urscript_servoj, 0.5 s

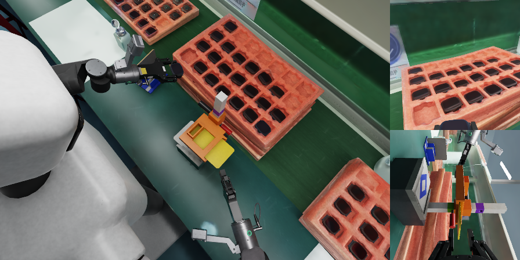R joints -20 81 -37 -103 -61 -21 -56, 275 -173 168, 43 90 0, 0 0 100, 22. L joints 35 43 0 -127 -32 14 2, 406 212 172, 88 -33 -34, -37 -93 -6, 53. Camera 142 -195 851, 23 26 -94, 75 -66 0
servoj([-0.3415, 1.4109, -0.6452, -1.7949, -1.0565, -0.3655, -0.9774]) # right
rq_move(177) # right
servoj([0.6141, 0.7589, -0.0082, -2.2229, -0.5578, 0.2423, 0.0352]) # left
rq_move(63) # left

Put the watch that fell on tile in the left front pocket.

rq_move(175) # right
servoj([0.2508, 0.4497, 0.1976, -1.9859, -0.4523, 0.2700, 0.3415]) # left
rq_move(210) # left
